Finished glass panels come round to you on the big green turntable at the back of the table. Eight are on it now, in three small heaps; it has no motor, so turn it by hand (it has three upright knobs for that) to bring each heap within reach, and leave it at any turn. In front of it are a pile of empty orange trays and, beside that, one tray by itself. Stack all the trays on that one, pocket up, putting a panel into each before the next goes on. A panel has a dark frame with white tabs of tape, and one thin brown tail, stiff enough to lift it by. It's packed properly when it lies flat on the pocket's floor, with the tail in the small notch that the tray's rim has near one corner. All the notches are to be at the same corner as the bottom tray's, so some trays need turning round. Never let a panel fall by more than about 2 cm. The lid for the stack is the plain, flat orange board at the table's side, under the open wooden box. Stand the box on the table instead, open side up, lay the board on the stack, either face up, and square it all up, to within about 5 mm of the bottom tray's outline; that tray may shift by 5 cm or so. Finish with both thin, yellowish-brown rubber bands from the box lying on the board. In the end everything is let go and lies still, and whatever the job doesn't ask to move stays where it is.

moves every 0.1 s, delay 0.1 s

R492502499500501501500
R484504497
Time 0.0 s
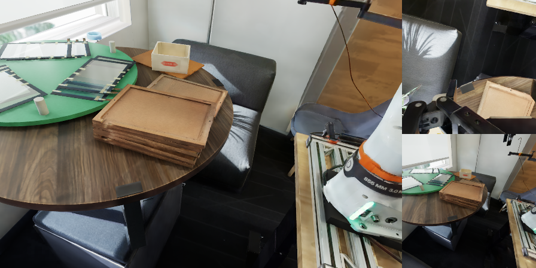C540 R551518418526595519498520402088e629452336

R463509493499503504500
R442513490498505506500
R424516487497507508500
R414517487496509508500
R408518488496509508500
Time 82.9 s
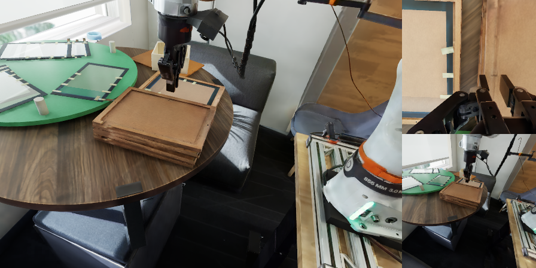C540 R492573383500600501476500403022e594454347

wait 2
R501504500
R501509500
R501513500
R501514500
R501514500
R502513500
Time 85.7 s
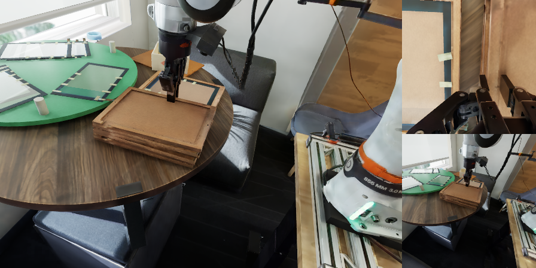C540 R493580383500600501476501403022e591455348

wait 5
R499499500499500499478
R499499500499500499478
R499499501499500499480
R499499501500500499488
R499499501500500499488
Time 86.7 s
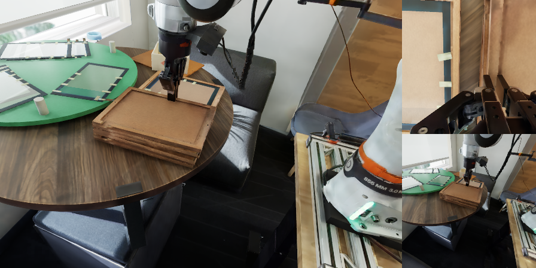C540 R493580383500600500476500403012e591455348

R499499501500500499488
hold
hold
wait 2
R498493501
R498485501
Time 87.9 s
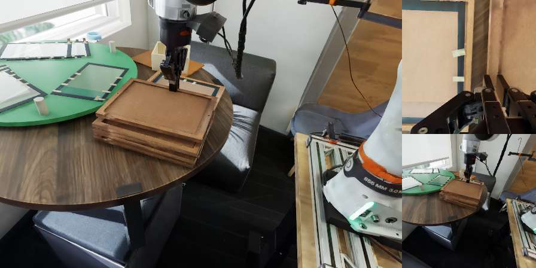C540 R495574395502600499474500403012e591455350

R518491565498501502490
R515494564497501502490
R511496563497501502490
R509497563498501502490
R508498564498501502490
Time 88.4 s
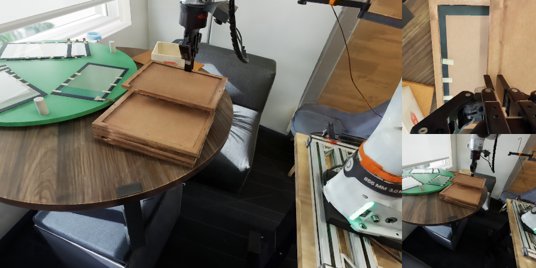C540 R504573421500600497472497404012e589457356

R504507551
R501516539
R497527521
R493533509
R491531503
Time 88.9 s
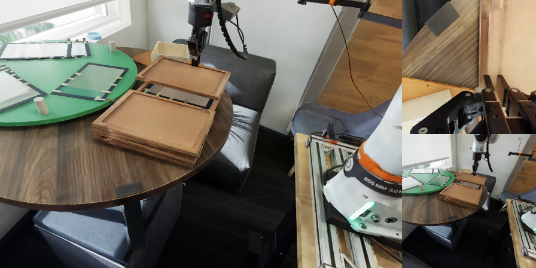C540 R507581432501600494471495404012e584461362

R491526502
R491517502501499503490
R492510501501499503490
R492503501501500504490
R492500502502500504490
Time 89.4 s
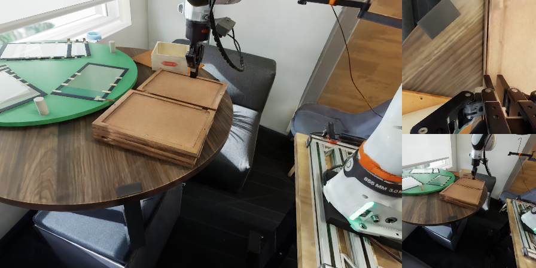C540 R506587432502600494471494404012e580463364

R493499502502500503490
R493499502502500503490
R493499501502500503490
R493499501502500503490
R495499501501500503490
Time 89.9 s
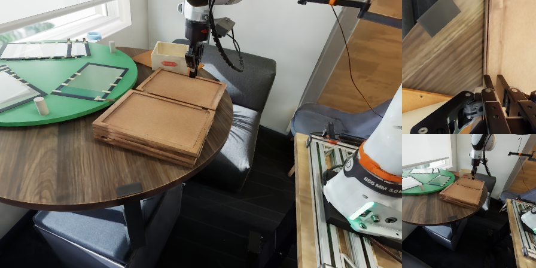C540 R505587433501600494471495404012e580463364

R497499500
hold
hold
R502500499
R502500499
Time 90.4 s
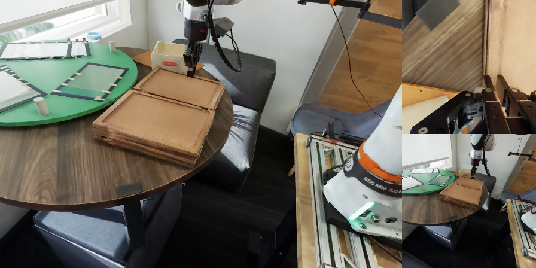C540 R504587433499600495471495404012e580463364

R502500499
R502500499
R502500499
R502500499500499500518
R502500499500499500518
R502499499500499499518
R503501498500500499510
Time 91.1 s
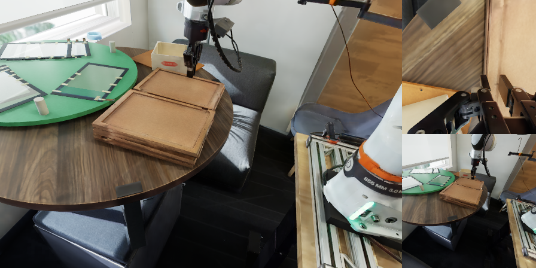C540 R504586434498600495472495404028e580463364

R503503497
R504505497
R502504498
R501502499
hold
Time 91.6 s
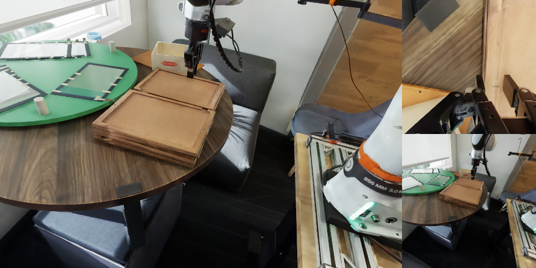C540 R505587433498600495472494404030e581462363

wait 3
R500492501
R500484501
R496465498
R492447493
R473451476500498499500
R455462460501496499500
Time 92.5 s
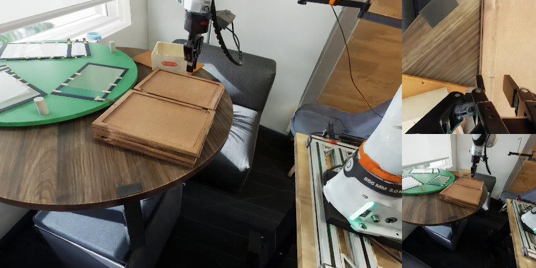C540 R502577431498600496472495404030e582461361

R442481447501494498500
R436495442501494497500
R434502444501494497495
R433505449502494497495
R432506452502494497495
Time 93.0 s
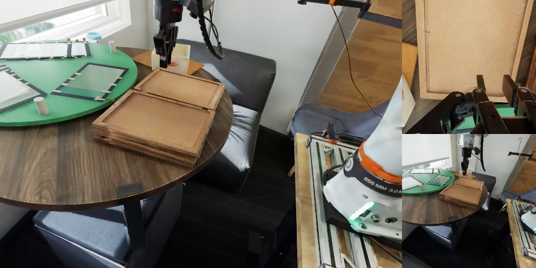C540 R480571408497600497481497402025e579461356

R431506453502495497500
R432506455502495497500
R434506457502495497500
R447506469501496496500
R458506479501498496500
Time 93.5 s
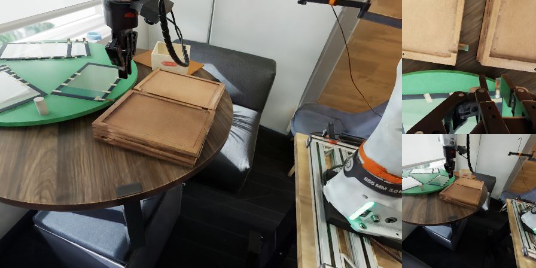C540 R456571386498600499489499401023e568468353

R474505493501499497500
R485505502
R493504505
R496503505
R497502504
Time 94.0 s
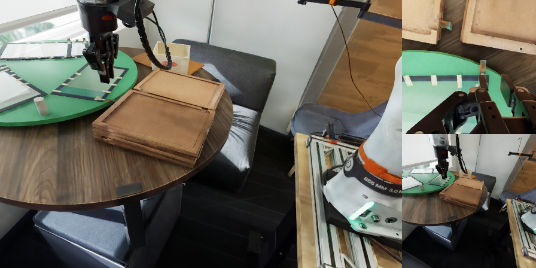C540 R451572384498600500490500400023e563471353

R498502504
R498503504
R498503503
R498502502
hold
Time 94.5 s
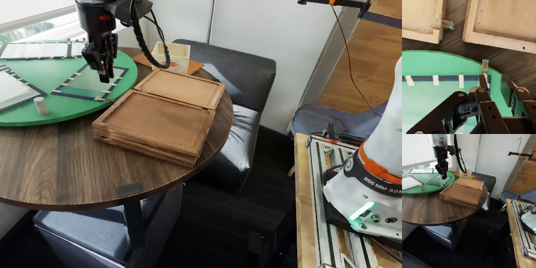C540 R450573386500600500490500401023e561473353

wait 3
R502499499
R502500499
R502500499
R502500499
R502500499
R502500499
R502500499
R502500499
R502500499
R502500499
R502500499
hold
hold
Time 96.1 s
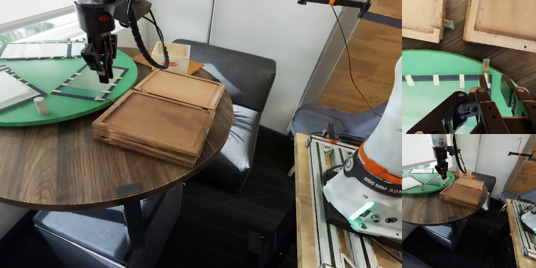C540 R450573386501600500490500401023e561473353

hold
R500498500
hold
hold
hold
hold
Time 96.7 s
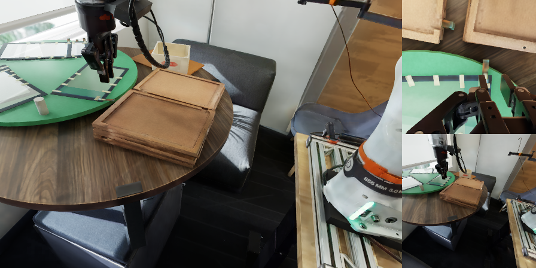C540 R451573385501600500490500401023e561473353

hold
R500506500
R500512500
R500522500
R498527501
R497528501
R495527501
R494524501
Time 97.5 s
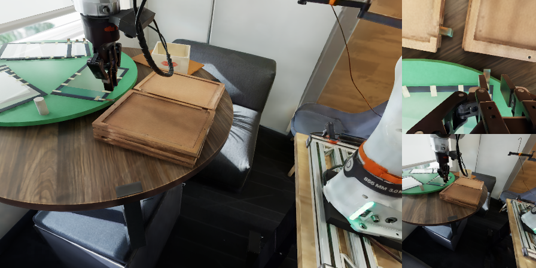C540 R453580385501600500490500401023e561473353

R493520502
R492517502
R492516502
R492514502
R492515501
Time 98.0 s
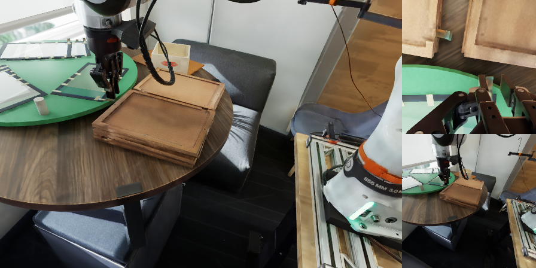C540 R453585385502600500490500401023e559475353

R492515501
R492513501
R492511501
R491508501
R491507501
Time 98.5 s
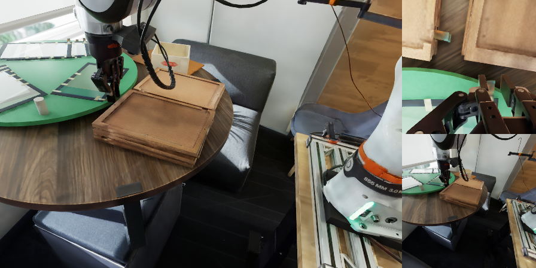C540 R453587385501600500490500401023e559475353

R492506501
R493504501
R494501501
R495499501
R497498501
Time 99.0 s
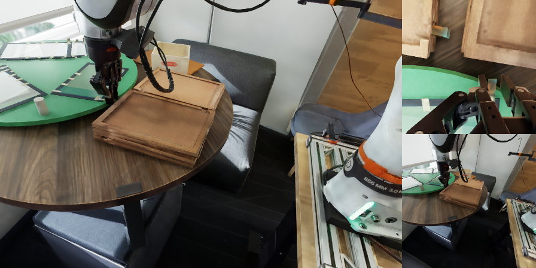C540 R451589385500600501490501401023e558477354

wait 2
R502500500
R502500499
R502500499
R502500499
R502500499
R502500499
R502500499
R502500499
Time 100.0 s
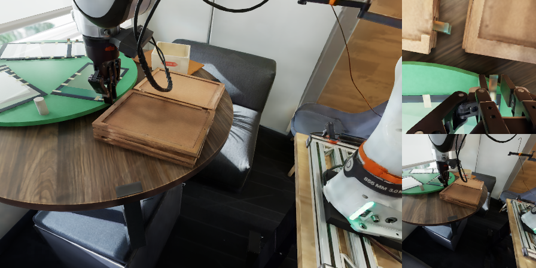C540 R451589386500600501490501401023e557477354

hold
hold
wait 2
R500499499500499500476
R500499499500499500476
R500499500500499500478
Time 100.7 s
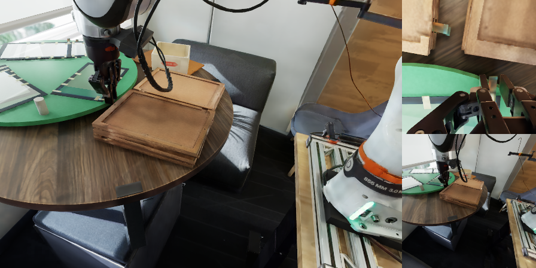C540 R451589385500600500490500401009e557477354

R500499500500499500488
R500499500500499500492
R500499500500500500492
R500499500500500500492
hold
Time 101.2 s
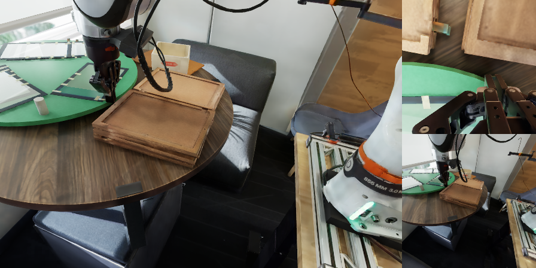C540 R451588385501600500491500400008e558476354

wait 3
R500492500
R500484500
R500465500
R501449500
R506443503500509500492
R510444506500517500492
R516462511500530500492
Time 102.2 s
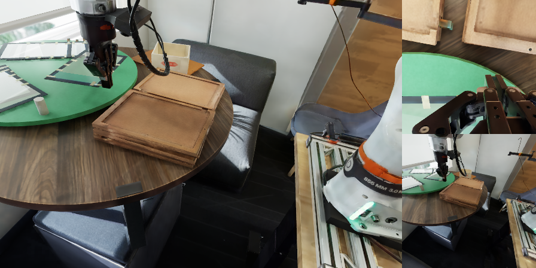C540 R451573386501600499486500401008e561473353

R519479514501538500492
R522494515501544500492
R524502514501546499492
R526504512501548499492
R525503512501548500492
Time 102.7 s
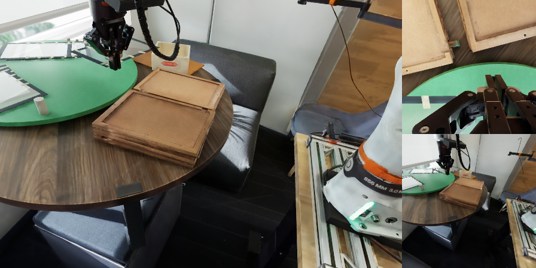C540 R457568393501600499435500424008e565469353

R525501511502549501492
R524500512502549501492
R524500512502549501492
R523500512502549502492
R522501512502548502492
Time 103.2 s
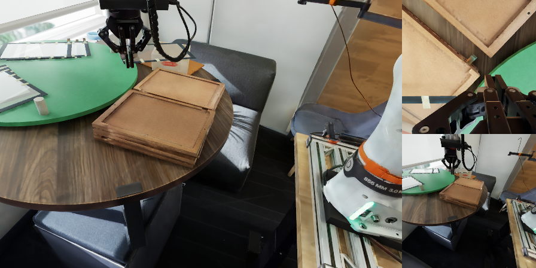C540 R465567399503600498403502474008e568467353

R522502512503548502492
R521509511503545502492
R519516510502542502492
R515523506502530502492
R510526502502520502492
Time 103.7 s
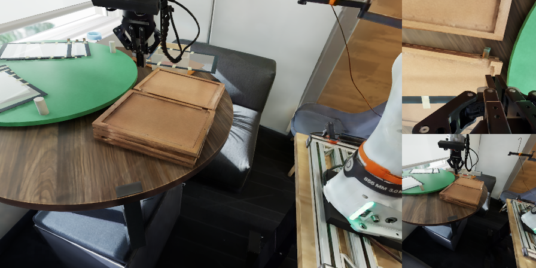C540 R470570403503600498402503520008e570465352

R506520500502511502492
R502513499502507502492
R500507500502504502492
R499504500502504502492
R499504501502503502492
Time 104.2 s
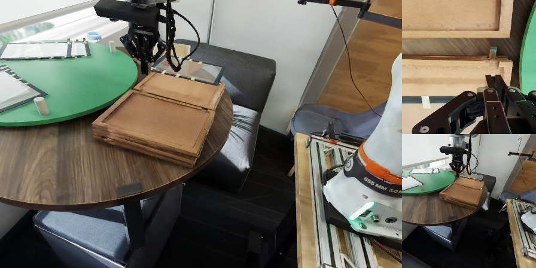C540 R472574403502600498404503527008e570465352

R499504501502503502492
R500504500502502502492
R500502500
R501501499
R501499499
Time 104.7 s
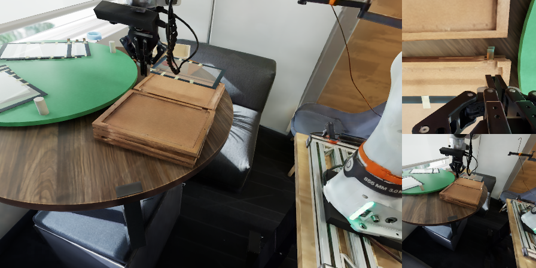C540 R472576403501600500405500530008e570465352

R501497500
R501497500
R501497500
R501498499
hold
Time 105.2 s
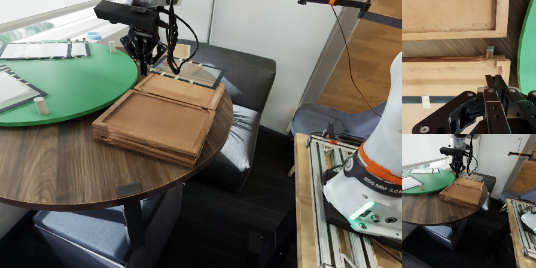C540 R472575403500600500405500530008e571465351

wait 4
R497507497
R494514494
R491519492
R488523493
R487523495
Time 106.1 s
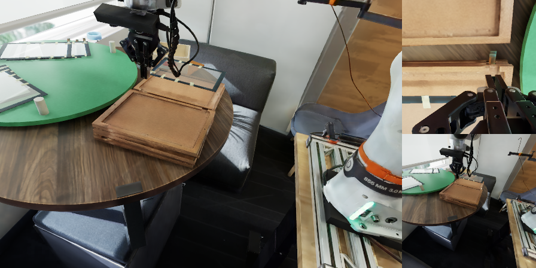C540 R471578401501600500404501529008e570466351

R488522497
R489519498
R489515500
R490514500
R491514501
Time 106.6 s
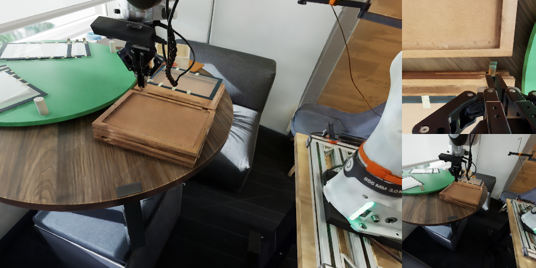C540 R470583399501600500404501529008e568467351

R491515501
R492514502
R492511502
R493509502
R493507502
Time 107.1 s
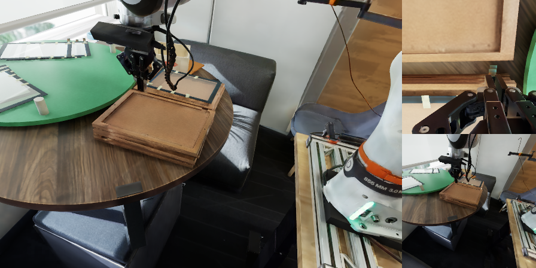C540 R470585399501600500404501529008e566468351

R493506502
R493506501
R493506502
R494504502
R495502502
R496500502
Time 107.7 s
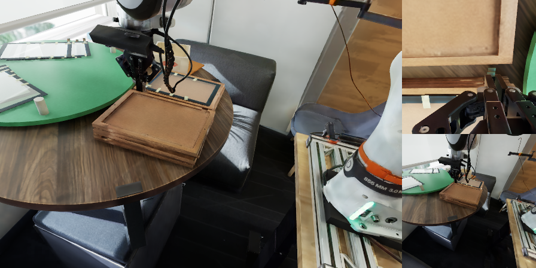C540 R468587399500600500404500529008e565469351

R498499502
hold
hold
hold
hold
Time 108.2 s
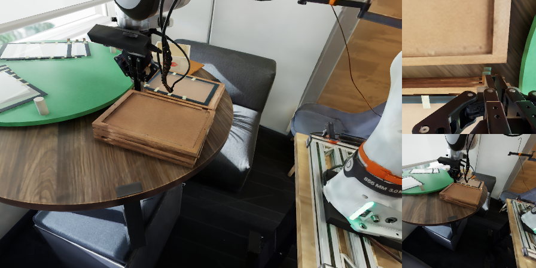C540 R467587400500600500405500530008e565469351

R501499499
R501499499
R501499499
R502499499
R502499499
R502499499
R502499499
R502499499
R502499499
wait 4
R501499500500499499514
R501499500500499499514
R501499500500499499514
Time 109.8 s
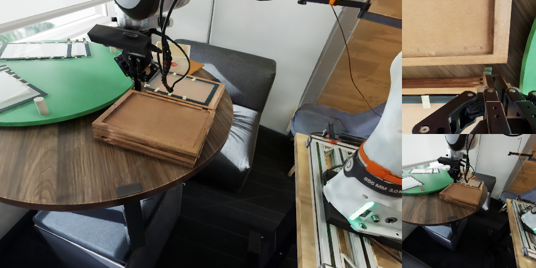C540 R468587399501600500405501530016e565469351

R500499501500499500506
hold
hold
hold
hold
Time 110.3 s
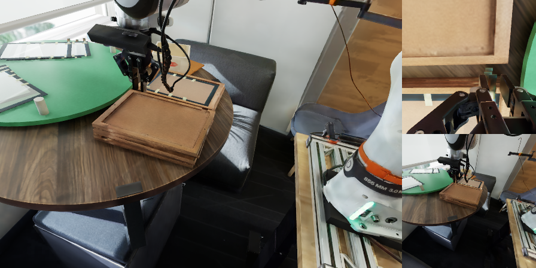C540 R468587399501600500404501529022e565469351

hold
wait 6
R500492500
R500484500
R502470491500494500500
R505459483500487499500
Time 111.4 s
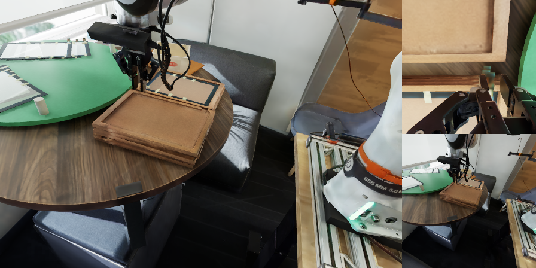C540 R467582399500600499403500526022e567468351

R510466465500472499500
R514478449500459500500
R519492437501451500500
R524502431501447499500
R525505431501445500500
